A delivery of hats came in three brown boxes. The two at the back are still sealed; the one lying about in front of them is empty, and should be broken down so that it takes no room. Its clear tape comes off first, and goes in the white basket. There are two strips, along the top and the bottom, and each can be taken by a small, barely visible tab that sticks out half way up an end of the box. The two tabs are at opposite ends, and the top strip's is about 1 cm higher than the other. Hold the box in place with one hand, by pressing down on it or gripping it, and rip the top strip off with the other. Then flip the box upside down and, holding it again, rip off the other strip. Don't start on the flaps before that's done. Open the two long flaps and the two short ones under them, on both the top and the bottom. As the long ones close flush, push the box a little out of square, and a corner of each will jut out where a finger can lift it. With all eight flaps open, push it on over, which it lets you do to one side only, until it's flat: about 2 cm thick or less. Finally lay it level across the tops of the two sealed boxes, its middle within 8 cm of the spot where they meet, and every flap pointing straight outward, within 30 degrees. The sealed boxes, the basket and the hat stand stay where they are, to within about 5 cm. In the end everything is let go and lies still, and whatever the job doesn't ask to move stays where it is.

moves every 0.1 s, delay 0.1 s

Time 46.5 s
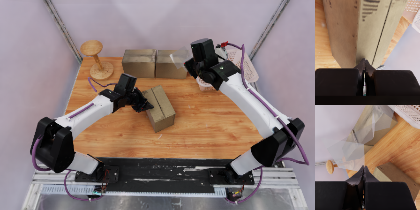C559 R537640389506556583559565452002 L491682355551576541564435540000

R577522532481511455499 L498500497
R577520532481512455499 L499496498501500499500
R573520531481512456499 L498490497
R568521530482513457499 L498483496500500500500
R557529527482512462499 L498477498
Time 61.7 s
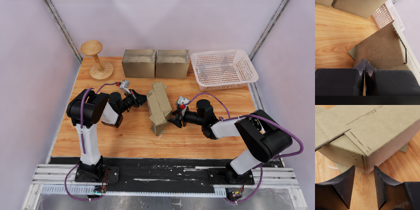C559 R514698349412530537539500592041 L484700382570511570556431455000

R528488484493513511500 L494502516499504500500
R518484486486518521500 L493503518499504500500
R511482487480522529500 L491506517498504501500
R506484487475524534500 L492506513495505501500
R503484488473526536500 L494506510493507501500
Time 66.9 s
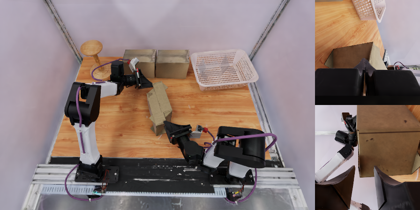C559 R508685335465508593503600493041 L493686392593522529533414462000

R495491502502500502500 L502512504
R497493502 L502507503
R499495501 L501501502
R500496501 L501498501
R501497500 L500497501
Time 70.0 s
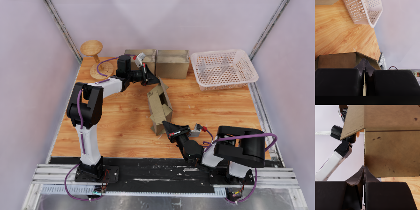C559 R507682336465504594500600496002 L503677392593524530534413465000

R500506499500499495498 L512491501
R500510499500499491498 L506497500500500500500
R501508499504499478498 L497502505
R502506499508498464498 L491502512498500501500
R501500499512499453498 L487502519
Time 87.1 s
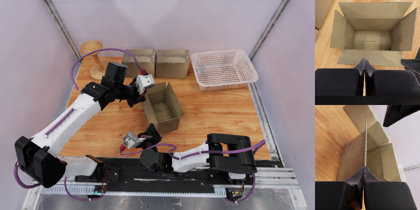C559 R489676329474505596558421520002 L480662354571560537536514408000

R496498513494506517498 L470495526538514494500
R495496517492508526499 L484499531545520499500
R497495523491510531499 L500505533550525503500
R499495525491511533499 L507508533552527505500
R500495525492511533499 L510511533551527505500
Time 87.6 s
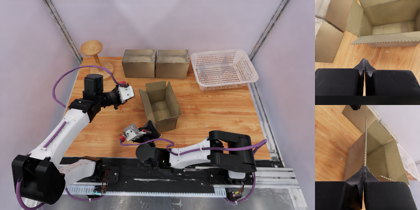C559 R487674335481506598579441519002 L469669361577543547523549416000

R500496525493511532499 L509515533550525505500
R501497523494510528499 L508517528544523504500
R502498522495509525499 L507516523539520504500
R503499517497507517499 L505511517528515502500
R503499514498506511499 L503509512519511501500
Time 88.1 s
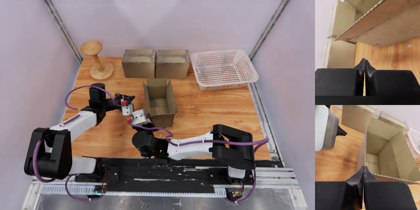C559 R486672342489507599595473513002 L469682370585532543503578437000

R503500509499504505499 L503503507512508500500
R503501506499503502499 L503499504509506499500
R503501504 L504498501506505499500
R503501504 L503499500504504499500
R503501504 L503501500502504499500
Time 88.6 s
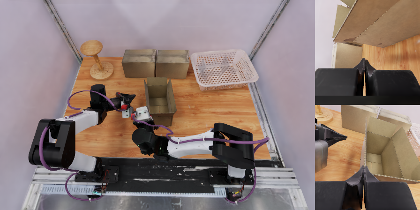C559 R486672344490507599597479512002 L469682371586528542500583445000

R503501504 L503502500502503499500
R503501504 L502502500501503499500
R503501503
R503502502
R502502501
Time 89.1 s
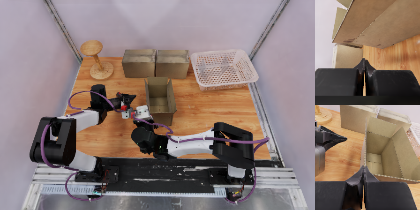C559 R486672345491508599597479511002 L470683371588527540499584446000

R502502500
R502502500
R502501500
R502502500
R502501500
R502502500
R502501500
R502501500
R502501500
R502501500
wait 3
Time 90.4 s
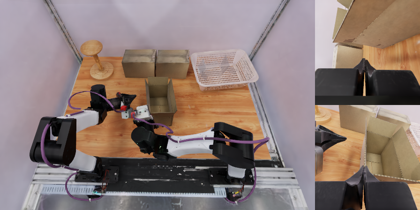C559 R487672345492508599597479510002 L470683371588527539499584446000

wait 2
R500501500500500499514 L501499501504501500540
R500501500500501499508 L503498502509502500540
R501501493500501499506 L504501501511503500540
R500499486500501501500 L505503499512504500523
R497494474500499503500 L506506495512505500519
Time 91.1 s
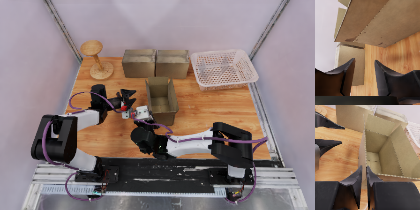C559 R489674345495509600596474507009 L470683373588525540498587451049

R495490466501497504500 L507505493511506500511
R498488465502488499500 L507504493512506500500
R503486470503481495500 L507503493512506500500
R519491481504476488500 L507504492512506499500
R521491488505471484500 L507505492512506499500
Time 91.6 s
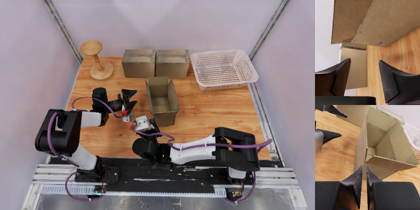C559 R494677336488509599590460515009 L471687372589522539496591459060

R523495491505468481500 L507504491512506499500
R522498492505467480500 L508503492512507500500
R522500493504466479500 L508501491513507500500
R522502492504465478500 L508502491512507500500
R520504490503464478500 L508504490512507500500
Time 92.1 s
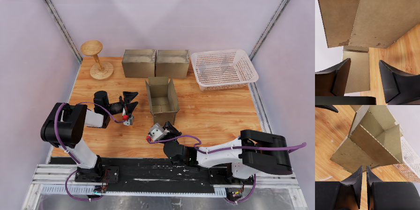C559 R511682334463516591563432538009 L472690372591518537494595469060

R520508488503463476500 L509505490512506500500
R513506492505462478500 L509504490512506499500
R508504495506462480500 L509504489511506499500
R499495501513464488500 L508502489511506499500
R492488504518464496500 L508501490510506500500
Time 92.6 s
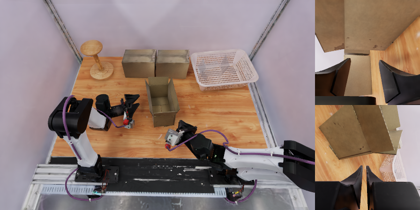C559 R525684337443526578528417548009 L474694371593515535493597478060

R487488506521466500500 L508501490509506500500
R483482508524467505500 L508502490508506500500
R477477509524469507500 L507503490507505500500
R475473509525470508500 L507503490507505500500
R473468509526470509500 L507501491507505500500
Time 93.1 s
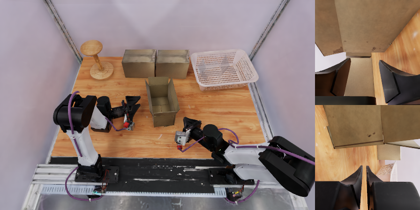C559 R530695345430528566506411544009 L475696370594513532492598484060

R474468509526470509500 L507501491507505500500
R474472511526468507500 L507500491508505500500
R472473514527466507500 L507500491509505500500
R473476522529464506500 L507501491509505500500
R475483524530462504500 L508502491510505500500
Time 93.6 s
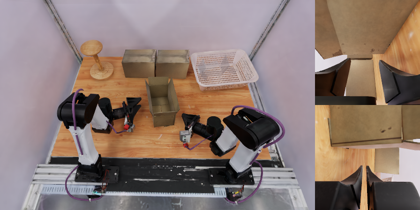C559 R528700354416521551496406533009 L476697369595511530491599491060

R479488525529464503500 L508502492509505499500
R482492523527467503500 L508503492509505499500
R484489515522474503500 L507501493507505499500
R487488511517480503500 L506498495506504500500
R488486500511485503500 L505495496506503500500
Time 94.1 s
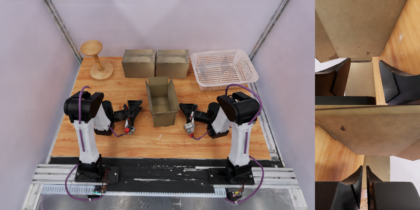C559 R527703369406512533491401509009 L477701368596510528491600495060

R489487494507488503500 L505495496505503500500
R490490490504490502500 L505496496504503500500
R491491490503491502500 L505496496503502500500
R492491491503492502500 L505497496502502500500
R492490492503492503500 L504497496
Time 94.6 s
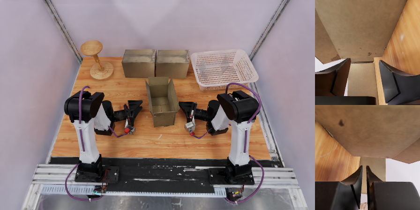C559 R526703369405511529490401505009 L478700367596509527491600498060

R493490493503493502500 L502498498
R494491495503495502500 L500498499
R496493497502497501500
R497494499
R499495501
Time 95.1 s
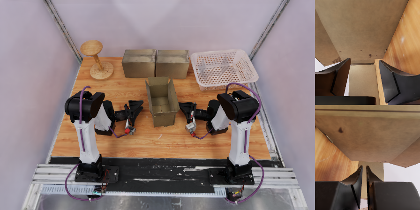C559 R525701367403509523492400503009 L478700367596509526491600499060

R500495502
R500496502
R500496502
R500496501
R501498502
hold
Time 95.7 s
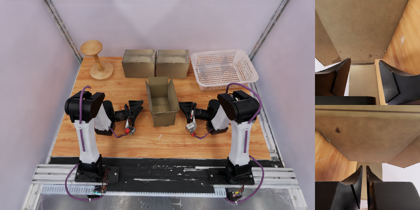C559 R524700368403508523492400502009 L478700367596509526491600499060

hold
hold
hold
hold
hold
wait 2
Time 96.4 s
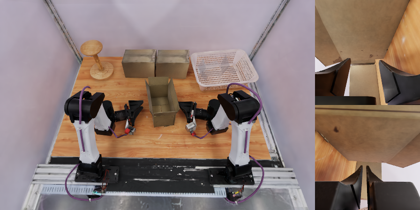C559 R525700368403508524492400502009 L478699367596509526491600499060

hold
R494501497499491502540 L506501497500505499510
R487501494499481504540 L512500495500510497510
R484501496499479505540 L516500494500513497508
R484507494496480504523 L519500496500514496500
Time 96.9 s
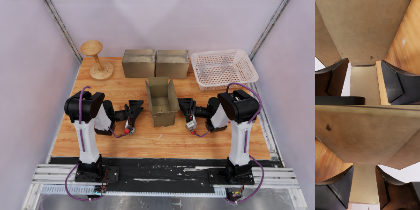C559 R521697370401504514495400496051 L480698366598507520493600501069

R487511491494484503519 L519503496499513497500
R487509490495486502509 L519506497498513497500
R487508487497488501500 L518506498498511498500
R488507485497489500500 L517505500498510498500
R487507481497489500500 L515505498498508498500
